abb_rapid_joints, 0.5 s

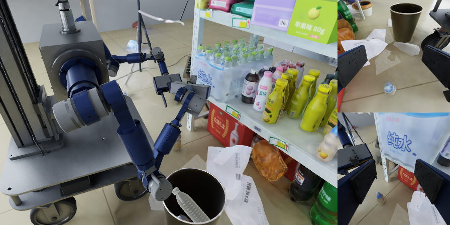R joints -76 81 77 -125 43 72 -20, 472 -54 508, 60 71 -37, 77 -64 0, 57. L joints -114 -73 124 -89 -80 71 67, 431 96 341, -7 -86 -50, -100 9 -1, 86. Camera 6 -865 998, 31 76 -56, 93 -38 0
T_ROB_R: MoveAbsJ [-75.7,81.5,77.2,-125.1,43.2,72.5,-19.8], vmax, fine, tool0;
T_ROB_R: g_MoveTo 57.1;
T_ROB_L: MoveAbsJ [-114.1,-73.4,124.5,-88.6,-80.4,71.4,66.8], vmax, fine, tool0;
T_ROB_L: g_MoveTo 86.0;

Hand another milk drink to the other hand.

T_ROB_R: MoveAbsJ [-68.2,71.2,97.3,-103.1,42.9,63.5,-23.6], vmax, fine, tool0;
T_ROB_R: g_MoveTo 56.1;
T_ROB_L: MoveAbsJ [-113.7,-73.2,124.5,-88.8,-80.0,71.1,66.7], vmax, fine, tool0;
